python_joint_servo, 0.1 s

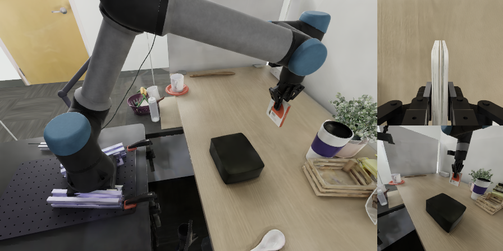R joints -188 -58 74 -106 -90 -100, 713 40 164, -1 0 -100, 100 4 -1, 13. Camera 253 -451 577, 16 73 -67, 98 -22 0
arm.servo_j([-3.275, -1.006, 1.297, -1.855, -1.569, -1.748])
arm.gripper.move(0.013)

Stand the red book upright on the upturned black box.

arm.servo_j([-3.275, -1.011, 1.287, -1.842, -1.569, -1.748])
arm.gripper.move(0.000)
